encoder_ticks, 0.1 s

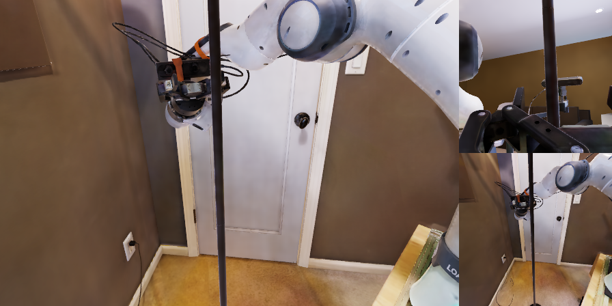R joints 0 54 3 -72 71 23 63, 452 187 1166, -82 33 46, 36 93 -2, 88. Camera 57 478 1224, 67 -62 -40, -68 -73 -1
2043,2659,2086,1227,2855,2311,2769,88

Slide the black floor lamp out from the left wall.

2040,2670,2096,1251,2875,2292,2794,88
